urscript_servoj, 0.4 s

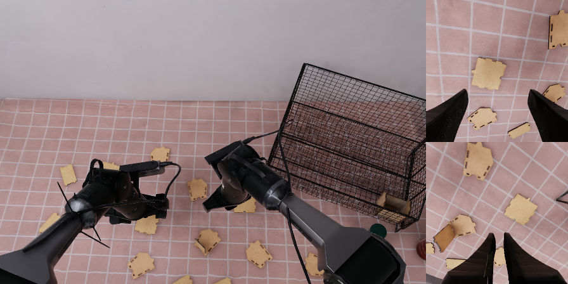R joints 39 112 -89 -1 68 10, 307 -39 107, 2 1 -100, 50 -86 0, 12. L joints -20 97 -58 -13 50 -17, 284 161 74, 2 -15 -99, 8 -98 15, 76. Camera 18 8 939, 47 0 -88, 0 -100 1
servoj([0.6789, 1.9500, -1.5515, -0.0194, 1.1904, 0.1774]) # right
rq_move(225) # right
servoj([-0.3466, 1.6849, -1.0081, -0.2305, 0.8775, -0.2980]) # left
rq_move(61) # left

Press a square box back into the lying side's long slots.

servoj([0.6778, 1.9482, -1.5515, -0.0159, 1.1912, 0.1754]) # right
rq_move(226) # right
servoj([-0.4139, 1.8111, -1.0161, -0.0547, 0.8217, -0.1699]) # left
rq_move(60) # left
